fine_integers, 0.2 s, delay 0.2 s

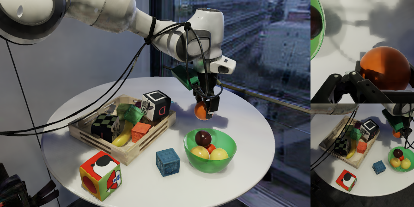R 787 -131 88, 8 -1 -100, 46 89 3, 69. Camera 184 -486 492, 62 62 -48, 71 -70 0
78658,-13052,8812,7197,29728,98,6859

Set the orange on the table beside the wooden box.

79316,-12322,5555,7189,29675,98,2878
